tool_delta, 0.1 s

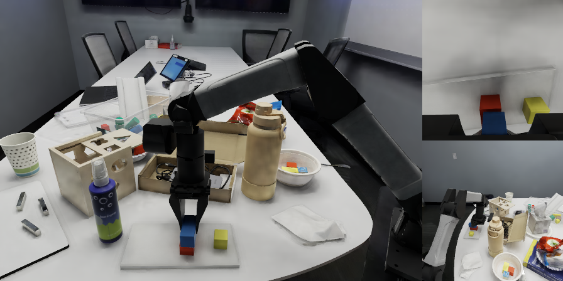R -34 400 411, 3 98 -17, 100 -4 -7, 25. Camera 458, 1 44 90, 100 -3 0

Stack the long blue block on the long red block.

R501497498501500499494
